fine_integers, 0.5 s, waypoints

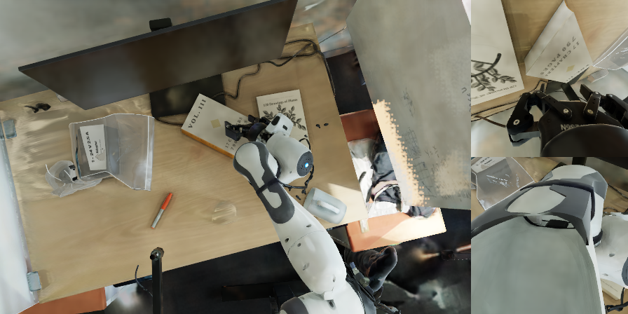R 849 147 100, 52 48 -70, -21 87 44, 88. Camera 617 168 1408, 9 0 -100, -11 -99 -1
84900,14675,10036,-1001,24570,6607,8760

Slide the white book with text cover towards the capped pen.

87149,15034,8806,-1974,23938,6320,8768
